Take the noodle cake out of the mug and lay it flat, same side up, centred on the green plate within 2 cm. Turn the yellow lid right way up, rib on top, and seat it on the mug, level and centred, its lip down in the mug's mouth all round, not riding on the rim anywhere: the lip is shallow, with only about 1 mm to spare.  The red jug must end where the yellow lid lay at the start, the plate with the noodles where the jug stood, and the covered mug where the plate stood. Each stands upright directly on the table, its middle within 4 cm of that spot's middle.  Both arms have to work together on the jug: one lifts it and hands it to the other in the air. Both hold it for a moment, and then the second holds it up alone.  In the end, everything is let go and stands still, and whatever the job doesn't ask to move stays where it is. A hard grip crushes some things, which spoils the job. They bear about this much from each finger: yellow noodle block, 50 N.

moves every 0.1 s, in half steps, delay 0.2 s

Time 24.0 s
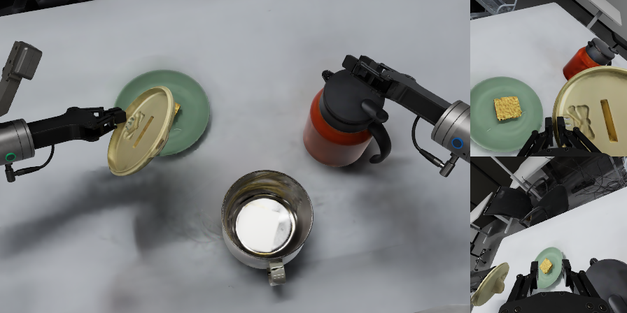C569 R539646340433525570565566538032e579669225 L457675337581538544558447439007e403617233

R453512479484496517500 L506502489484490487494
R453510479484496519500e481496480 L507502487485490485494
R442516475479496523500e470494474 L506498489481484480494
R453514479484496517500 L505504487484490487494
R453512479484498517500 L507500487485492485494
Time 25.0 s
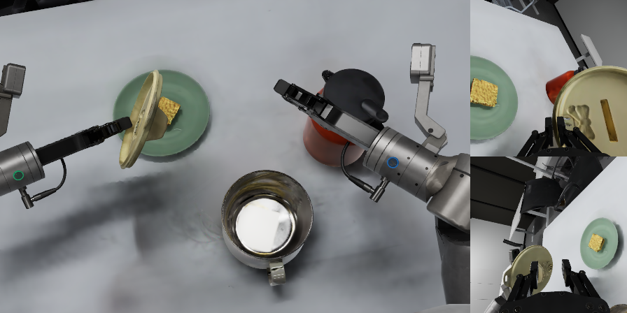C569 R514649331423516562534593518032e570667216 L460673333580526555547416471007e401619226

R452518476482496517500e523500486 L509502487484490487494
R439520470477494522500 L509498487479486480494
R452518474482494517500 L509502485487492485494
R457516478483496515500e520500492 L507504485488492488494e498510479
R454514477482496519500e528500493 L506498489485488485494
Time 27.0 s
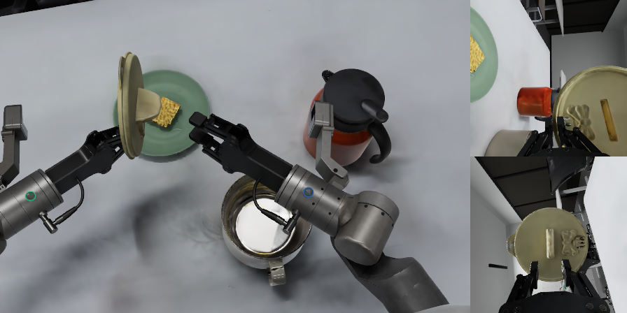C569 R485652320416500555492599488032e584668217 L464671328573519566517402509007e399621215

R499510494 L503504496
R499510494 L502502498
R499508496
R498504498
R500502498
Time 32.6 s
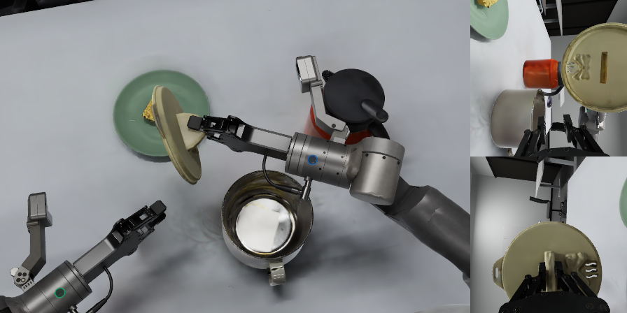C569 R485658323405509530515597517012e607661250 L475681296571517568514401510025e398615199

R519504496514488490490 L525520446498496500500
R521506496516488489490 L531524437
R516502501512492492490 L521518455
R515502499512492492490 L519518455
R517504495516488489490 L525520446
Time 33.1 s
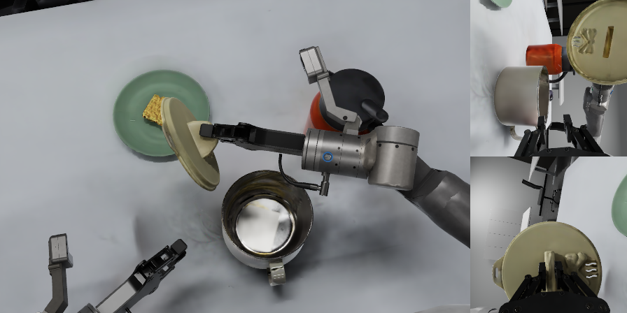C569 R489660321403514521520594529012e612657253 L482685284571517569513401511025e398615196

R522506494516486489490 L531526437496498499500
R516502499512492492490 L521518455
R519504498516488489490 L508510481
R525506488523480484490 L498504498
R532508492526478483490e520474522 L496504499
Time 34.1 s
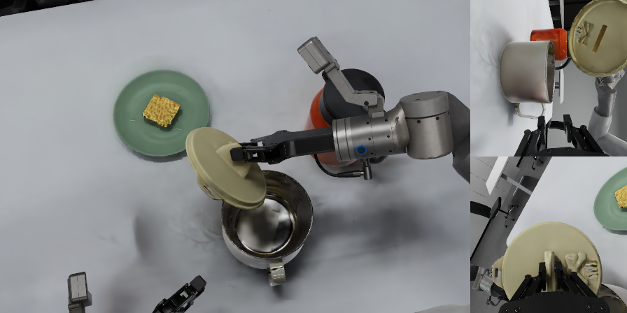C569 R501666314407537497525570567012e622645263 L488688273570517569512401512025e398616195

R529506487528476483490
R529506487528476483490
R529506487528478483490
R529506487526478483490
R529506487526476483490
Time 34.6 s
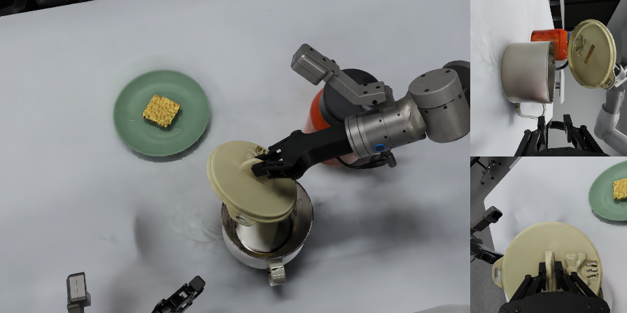C569 R509670310416553488518547586012e627635269 L488688273570517570512402512025e398615195

R529506489528476483490
R527504487528476483490
R527504485528476483490
R527506487528476483490
R527506487528476483490
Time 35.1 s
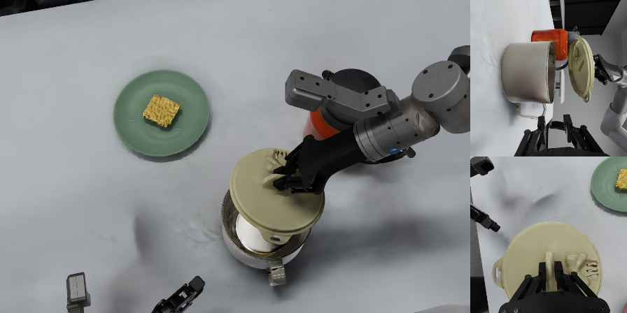C569 R517673306430570486504524597012e630627272 L488688273570517570512402512025e398615195

R525510486525478485490
R521512488521480488490
R512506492512488492490
R502508498507494497490
R500512502
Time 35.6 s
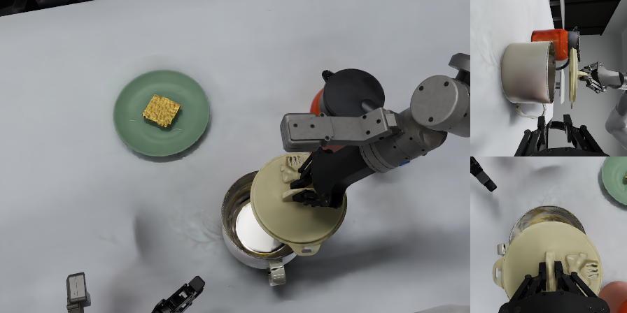C569 R523676303442581488488506599012e632622273 L488688273570517570512402512025e398615195

R500514500
R500512502502498500490
R500512502504498499490
R500510502
R498510500
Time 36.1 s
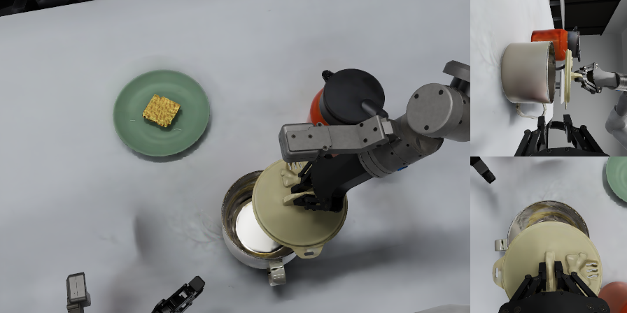C569 R523680302443582489487504599012e632622273 L488688273570517570512402512025e398615195

R498508502
hold
hold
R499498504
R499498504
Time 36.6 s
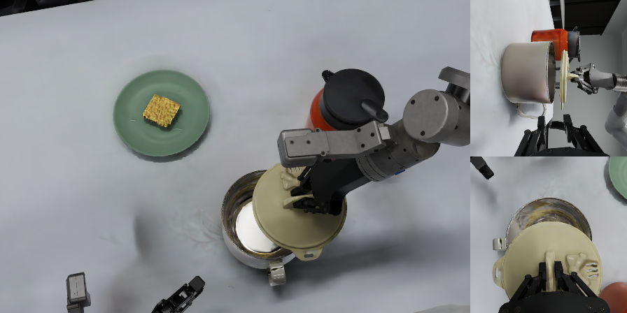C569 R523682302443582489486504599012e631623274 L488688273570517570512402512025e398615195

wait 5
R474502495498498500490
R455506489494500499490
R461504489
R469504492496500499490
R471506494
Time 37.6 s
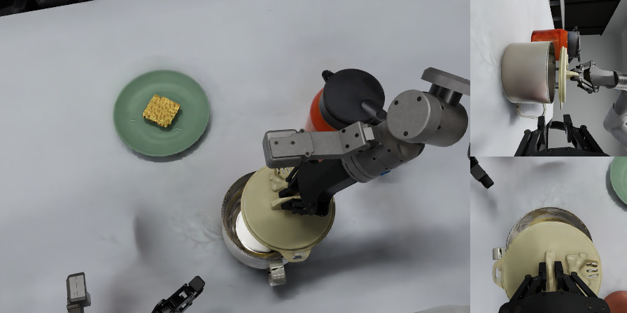C569 R517682301443582488486506599012e627626276 L488688273570517570512402512025e398615195

R471506494496500499490
R478504496
R488508498
R494512497
R498514498
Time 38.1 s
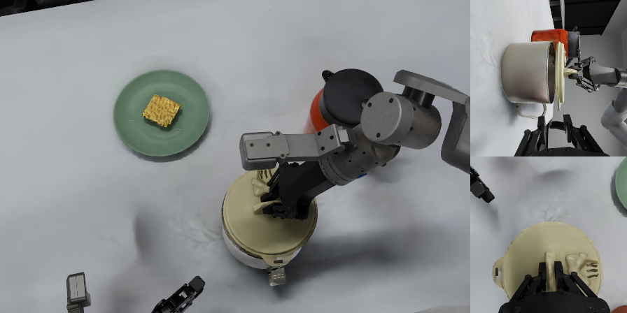C569 R511684300444582486487508599012e622629279 L488688273570517570512402512025e398615195

R498510498
R500510498
R498512498
R498514498
R498508498
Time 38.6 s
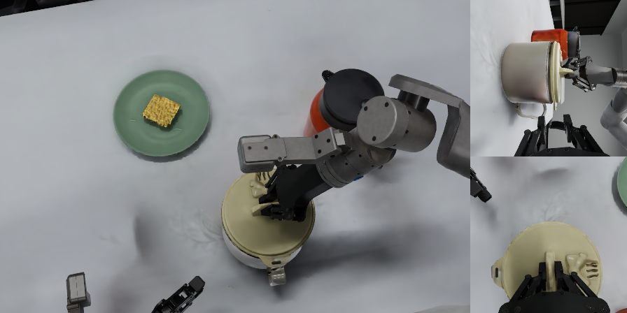C569 R511686300444582486487508599012e622630279 L488688273570517570512402512025e398615195

R500504498
R500504498
R500504498
R501504496
R501504496
R500502498
R500502498
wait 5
R502502498498500500515
R502502498498500500515
R500502498500500500512
R498496502
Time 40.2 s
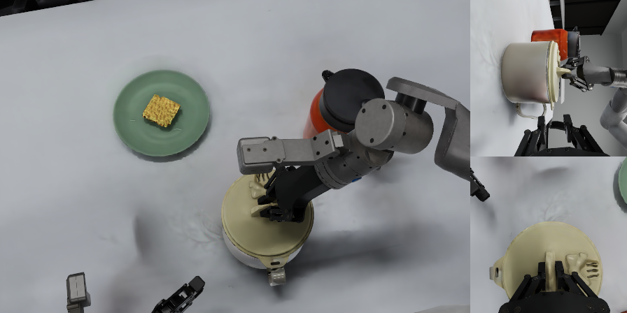C569 R511688300444582485487509599024e622630279 L488688273570517570512402512025e398615195

R500496502
R500496502
hold
hold
hold
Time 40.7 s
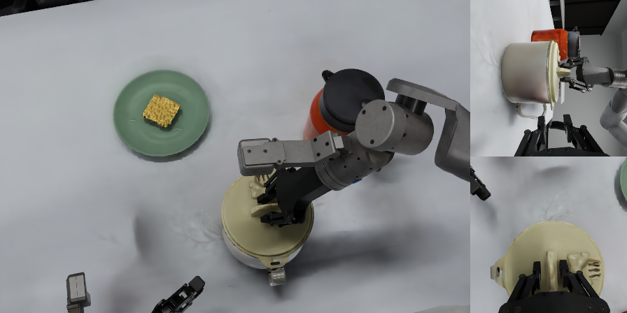C569 R511687300444582486487508599026e623629278 L488688273570517570512402512025e398615195

R517474505
R535450511
R543448519502506498500
R544458517502514498500
R546476515502524500512
R548494513504532499512
R549504509503536496507
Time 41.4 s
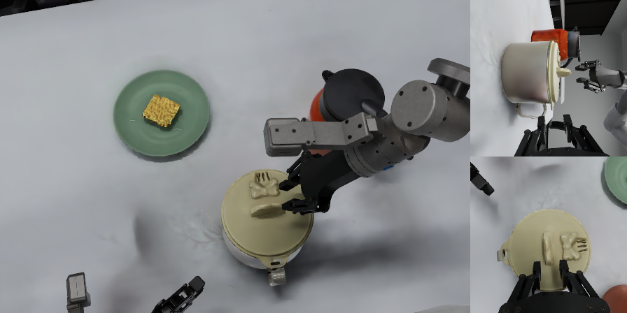C569 R521677303443582492497507600030e630624274 L488688273570517570512402512025e398615195

R548502507502536498500
R549504507502534498500
R549504507502534498500
R553504512502536498500
R558504517502536498500
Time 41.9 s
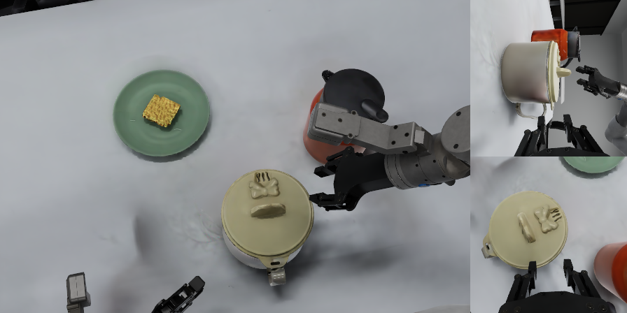C569 R533677307445582514530504595037e640618261 L488688273570517570512402512025e398615195

R563506522502534498500e531430467
R566506527503534496500e525420474
R546506517501520496500
R542504516500516498500
R550500526502524500500
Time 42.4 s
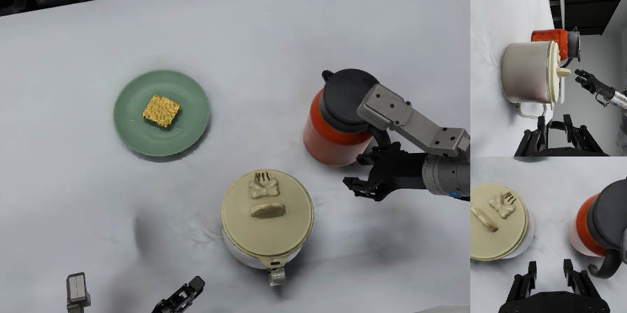C569 R547678313452582531556501583037e646605253 L488688273570517570512402512025e398615195

R556502529503522496500
R545504521501516496500
R537502519500514498500
R530502516500512500500
R526502515502508500500
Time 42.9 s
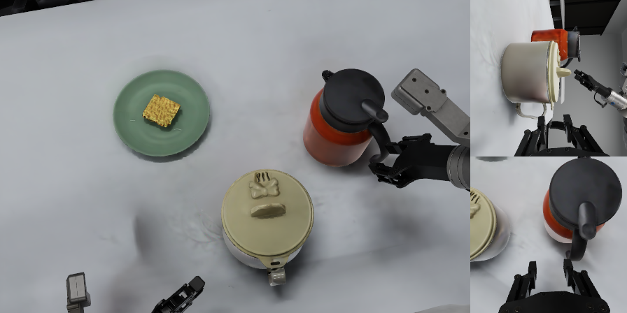C569 R558677319459582539569500572037e648594250 L488688273570517570512402512025e398615195

R520502512500506498500
R517504507500506498500
R513500509
R513502507500504500500
R511502506500506500500
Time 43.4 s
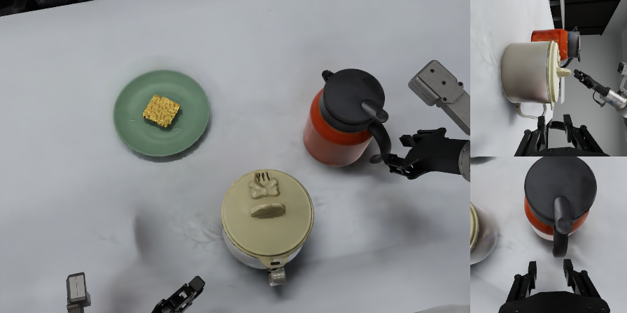C569 R563678322461582543573499568037e648590250 L488688273570517570512402512025e398615195

R511500506
R509500504
R506500503
hold
hold
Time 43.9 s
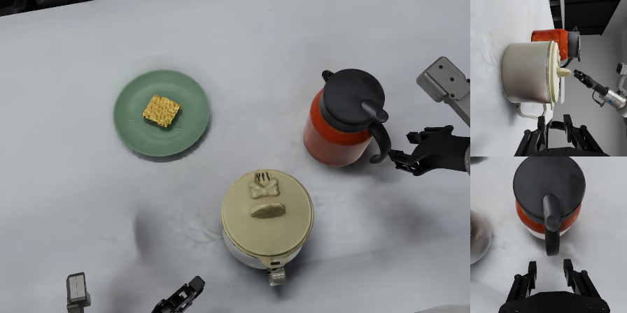C569 R565678323463582544575499566037e647590250 L488688273570517570512402512025e398615195

hold
R491526515
R484548530500498500500
R481548527
R481538523
R484532517500498502500
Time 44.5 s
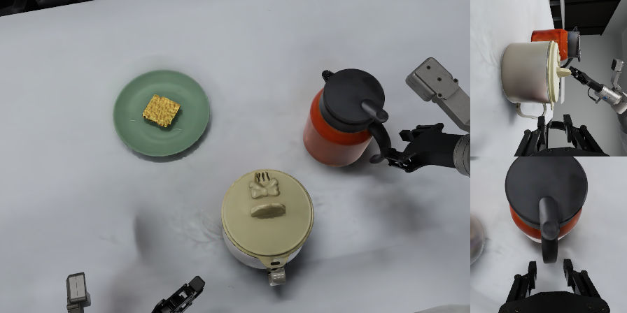C569 R563685327463582543575499567037e647601251 L488688273570517570512402512025e398615195

R488524512
R490520510
R490518510
R490516508
R493512507
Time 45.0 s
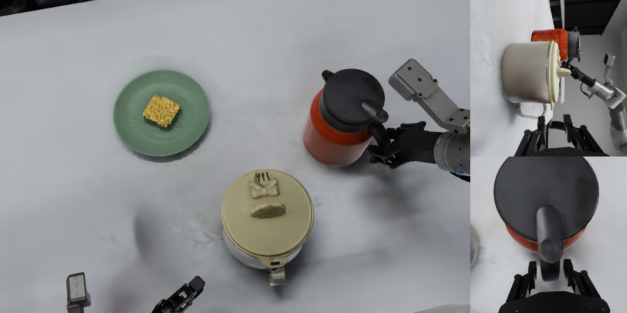C569 R560691331462582543574499567037e645613253 L488688273570517570512402512025e398615195

R493510505
R495506503
R495506503
R495508505
R495508505
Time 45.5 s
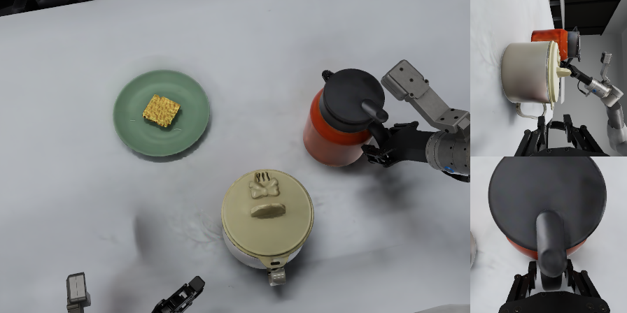C569 R559694332462582543574499567037e644617254 L488688273570517570512402512025e398615195

R497504504500500500463
R498500502500500500463
R498498502500500500476
R498498502500500500478
R498500500500500502478
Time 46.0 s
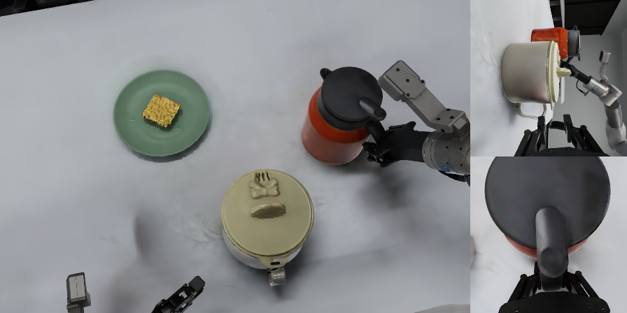C569 R559695332462582543574499567023e643618254 L488688273570517570512402512025e398615195

R500500500500500502478
hold
hold
hold
hold
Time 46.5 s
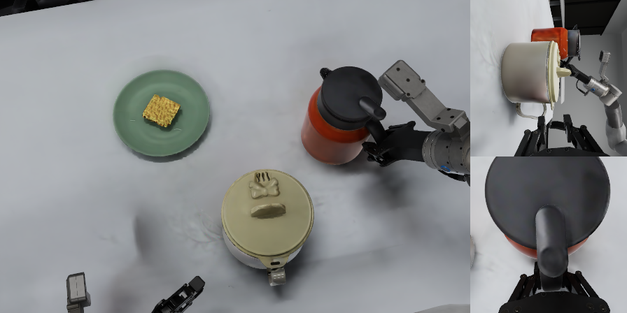C569 R559695332462582543574500567023e643618254 L488688273570517570512402512025e398615195

R500480500 L497498514512502512500
R500462500 L493496525521504527500
R489438506 L492492533525502529500
R477422512506498499490 L492488531525504529500
R479442512506498501490 L496492520515502517500
R461466513506498501490 L496492520514502513500
R439480509504496501490 L498494522517504519500
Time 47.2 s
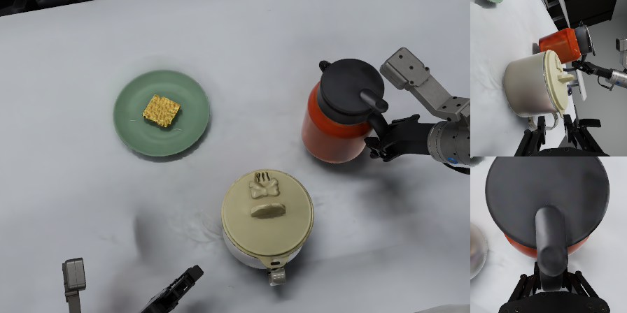C569 R556684331461583541573501568023e642618256 L485688279567520571535406494025e398615195

R426478504503494505490 L495492526517502519500
R429478507504494503490 L496490522517502518500
R425480508504494501490 L496492522517502519500
R423482508504496503490e456530547 L497492524517502519500
R423482508504496503490e458518549 L497490524517504519500
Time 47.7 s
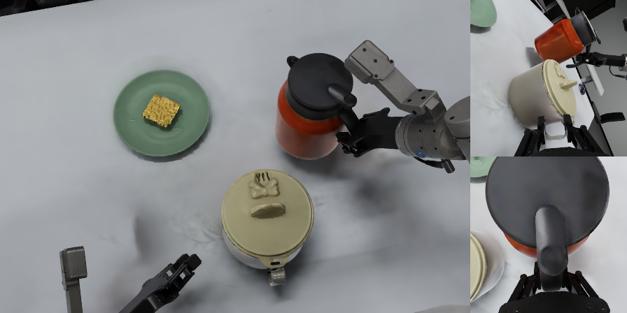C569 R541682331461583540571500571023e634629263 L484688283565523572551416480025e398615196

R426480512506494501490 L497490524519504520500
R427480508504494503490 L495490524519502518500
R428482504502496502490 L496492522517502519500
R425482508504496501490e450502549 L494494523516502521500
R426482506504494503490e455488552 L495490524517502518500
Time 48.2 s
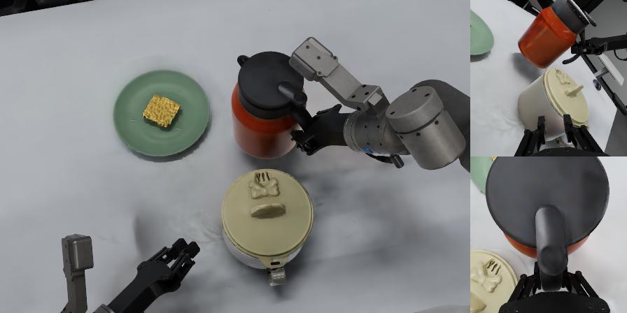C569 R523680332459583538568500573023e622636273 L483687288563524574565431467025e398616197

R429480509504494501490 L497490524517504518500
R427480510504496501490 L495494524518504522500
R426482506504494501490 L494494523517502519500
R428484504504494501490e449478545 L494494523517502519500
R426484506e450468547 L493492525518502522500
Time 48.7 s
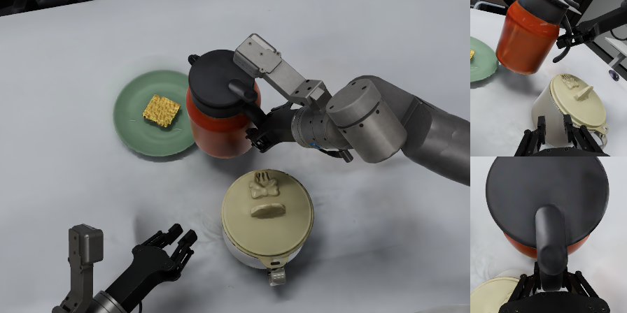C569 R505678332457583536564500577023e608637284 L482685293561524575574450455025e398617198

R431480511504496501490 L493492525517502519500
R429480509504494501490 L495492524517502518500
R426482506502494500490 L494494523519502520500
R428482504502494500490e445466534 L494494523517502519500
R458484506e476458530 L497494516508500510500
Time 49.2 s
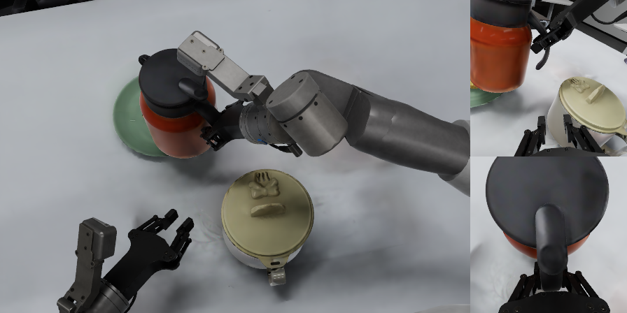C569 R487677332455583534561500579023e596634292 L480684299559524578581473447025e398618199

R488486510 L496494520513502515500
R498490510 L493494527521504527500
R497492506 L490492533525504531500
R497490506e506472511 L492490533525504529500
R497490506e508466514 L494494521515502515500
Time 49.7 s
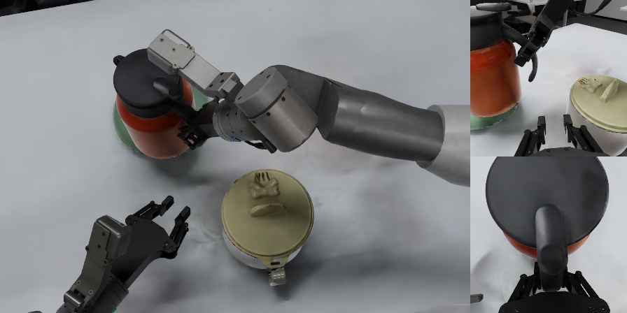C569 R483676332455583533559500580023e590629296 L479683304556523579582498442025e399620201

R501490506 L494496519511502514500
R498496502 L494494521517502519500
L494492523517502518500
Re506474509 L497496514508500510500
Re506472509 L495496513506500509500
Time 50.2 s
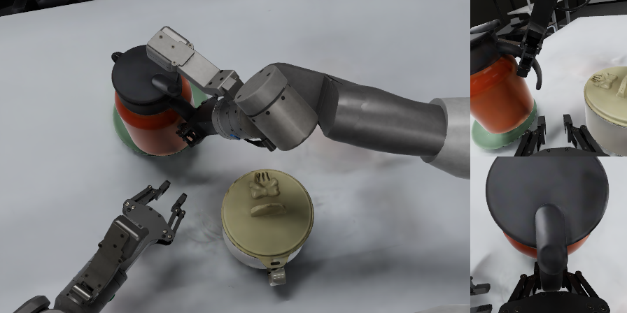C569 R482675332455582534559499580023e591626297 L477682309555520581578521442025e399622203

R503498505 L500494512508502510500
L497494516510502512500e504512499
L495496515512500512500
L495498513510500510500
Re505482507 L498500508505500507500
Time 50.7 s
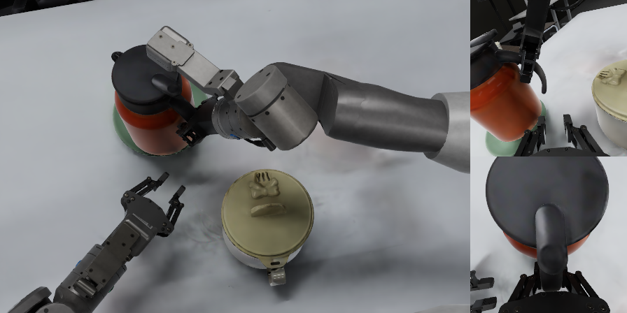C569 R482675333455582534560499580023e591623298 L476681312554519582575533443025e400624203

Re505482505 L499498506
L499496504
L502494502
L502494502
L502496502
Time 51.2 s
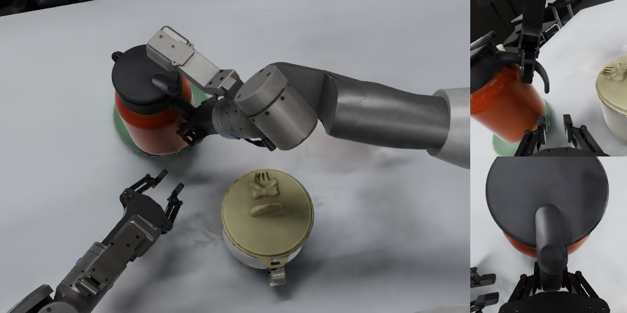C569 R482675333455582534560499580023e591621299 L476681312553520582574536444025e400624203

hold
hold
hold
hold
L515500525
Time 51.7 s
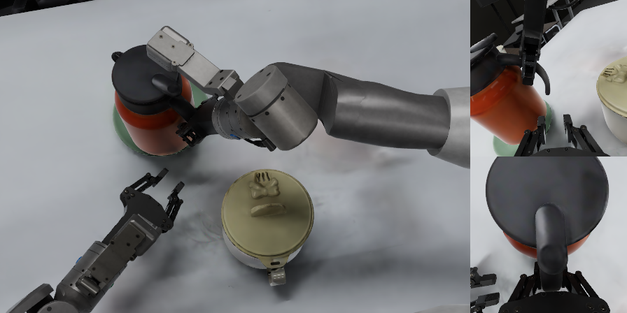C569 R482675333455582534560499580023e591621299 L476681313553519583574537444025e401626205

L531500549500500498500
L529498548
L523500541
L519502536
L519500530
L510502520
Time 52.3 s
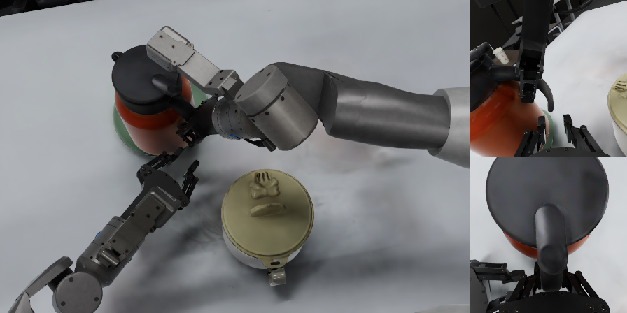C569 R482675333455582534560499580023e591621299 L483681323553519583574536444025e404632210

L509502518
L509502516
L510500514
L506502513
L504502511
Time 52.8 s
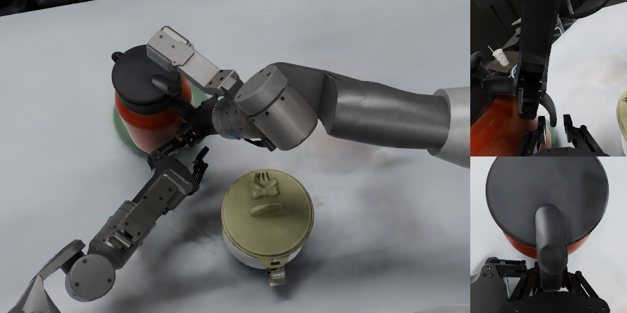C569 R482675333455582534560499580023e591621299 L486681328553519583574536444025e406636214

L506502511
L508502512
L505502507
L502500502500500498475
R497500495 L502500500500500498475
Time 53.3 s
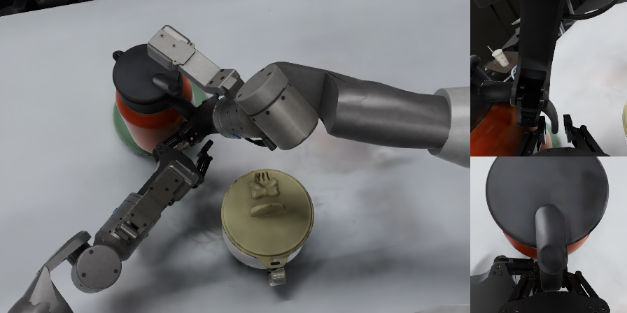C569 R482675333455582535560499580023e591621299 L487681331553519583575536444025e407637216

R498500498 L502500498500500498487
L502500498500500500489
L502500498500502500489
L502500498500502500489
hold
hold
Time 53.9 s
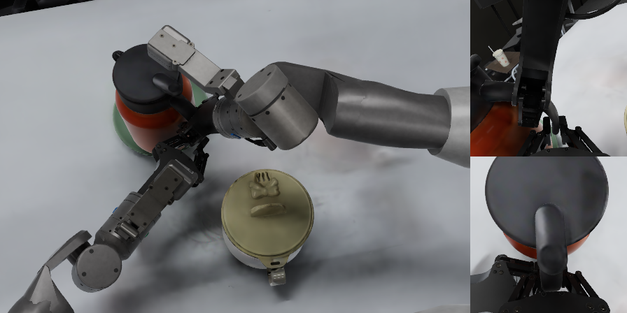C569 R482675333455582535560499580023e591621299 L487681331553518583575536444012e407637216

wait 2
R498500498500500502516
R498500498500500502516
R500500498500500500513
R507504507 L504496501
R506502509 L504496501
R507502507 L504494501
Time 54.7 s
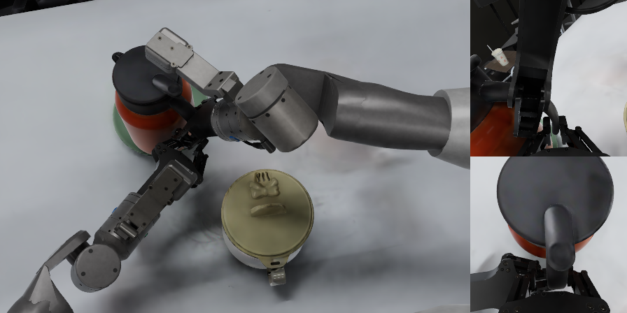C569 R481674331453582534559500581037e591621299 L487682331553519583574536444012e407637216

R505502505 L504494501
R504502503 L502494500
L502496500
R512476488 L500496500
R527452477
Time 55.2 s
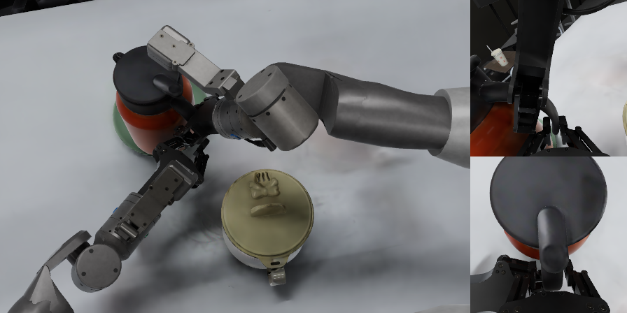C569 R482675333454582535560499580037e592620299 L487682331553519582574536444012e407638216

R521460484 L493500505
R519470487500502502500 L493502505
R526468483495504503500 L493502505
R522476490493504507476 L467506492500496500490
R517492497492506509476 L443512477
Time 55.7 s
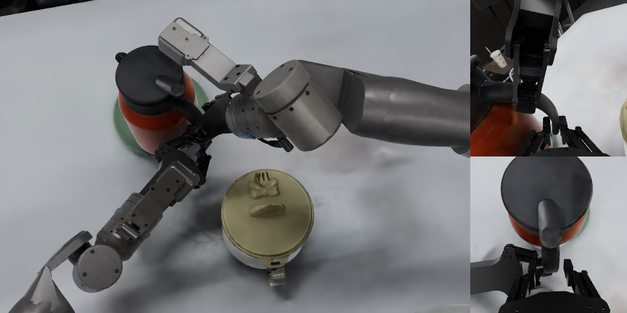C569 R488665328454582534561502579037e597618298 L488681330554518582574536443012e406636215

R513502496490506508486 L433518469498494502490
R508514500486508510500e520504492 L435518467
R505524505483510513500 L437516468500496500490
R509532508484510511500 L437516469500496500490
R508534512483512513500 L435520469498494502490
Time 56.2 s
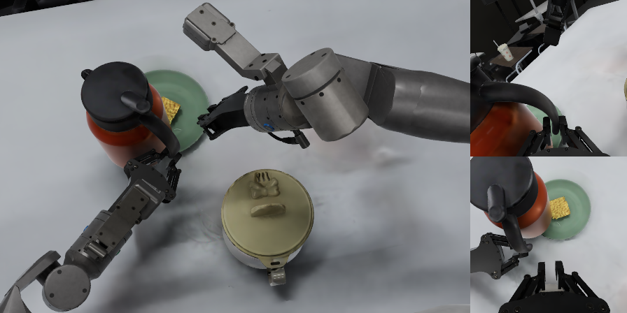C569 R490665330448580530566515574014e603619296 L473684324551518584576536446012e403630209

R506536513481514515500 L433520467498494502490
R506538511481512513500 L435520467
R504538511481512513500 L433522467498496502490
R506538513481514515500 L433522465498494502490
R506536513481512515500 L435522465498494502490
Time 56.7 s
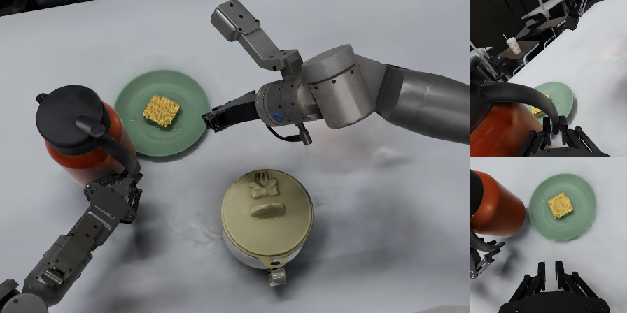C569 R491672333441577524570534562014e607623293 L457687316548518586578537449012e400624203

R507544516479514516500 L461516478
R506550520476518520500 L483510491
R508556520474520519500 L496504497
R508554520474520519500 L496504497
R506552520473518521500e496540477 L498504498
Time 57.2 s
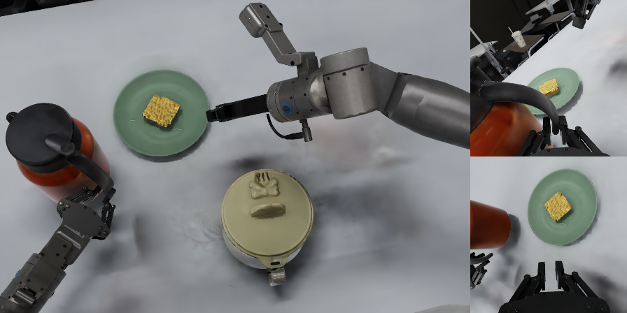C569 R492682339431570520570556543014e608630289 L449689312546519587579537451012e399620200

R504554519473518521500e492542478 L498504498
R505556517472518521500 L498504498
R505554517472520521500 L498504498
R504534511484512511500
R503530507486508510500
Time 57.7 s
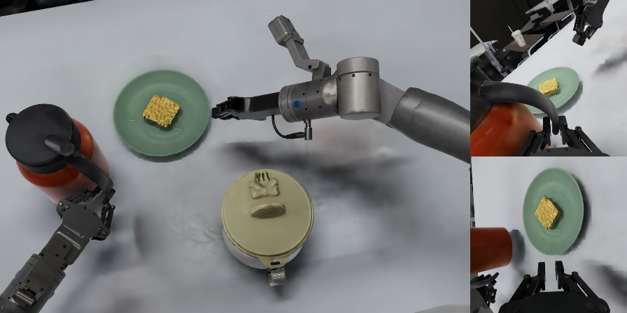C569 R493694345421559517562577516014e606637285 L449690312546519587579537451013e399620200

R500528510485510515500
R504536509483512513500
R502522500488506508500
R500516500493504507500
R499516504491506506500
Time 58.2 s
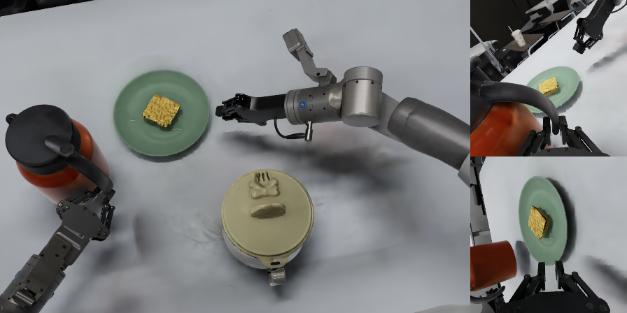C569 R493700348418554518555583502014e604641283 L449690312546519587579537451013e399620200

R500518502491506506500
R500514500493504507500e488518489
R500514498493504507500e488518488
R500514500493504507500
R498514500493502505500
